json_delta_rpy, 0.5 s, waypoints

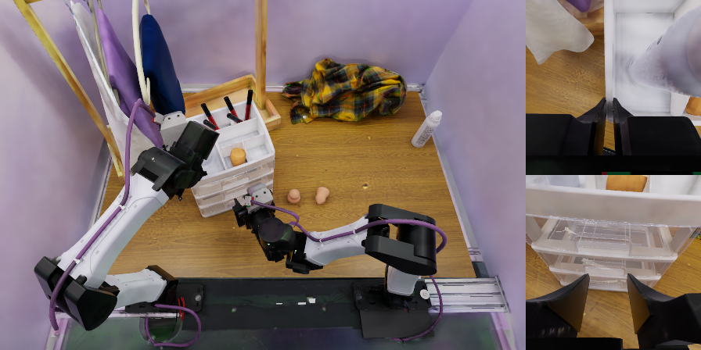R 235 84 149, 90 43 -7, 43 -90 5, 51. L 264 229 242, 66 26 -70, 36 -93 0, 8. Camera -160 45 958, 50 -1 -87, -1 -100 0

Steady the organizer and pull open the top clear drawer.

{"right": {"position": {"x": 1.8, "y": 6.1, "z": 12.1}, "rotation": {"roll": 2.9, "pitch": -0.8, "yaw": -3.5}, "grip": 0.61}, "left": {"position": {"x": -0.9, "y": -1.2, "z": -3.1}, "rotation": {"roll": -0.1, "pitch": 0.8, "yaw": -0.1}, "grip": 0.00}}
